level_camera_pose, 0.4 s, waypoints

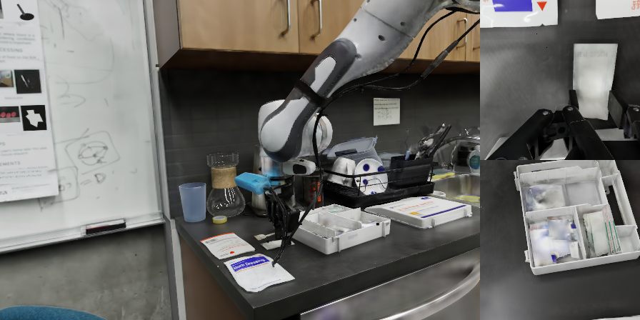R 92 300 755, 1 100 -1, -37 1 93, 38. Camera 317, -1 12 99, 100 6 0
R523575439501600499463501593038

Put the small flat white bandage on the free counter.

R522575439500600499463501593037
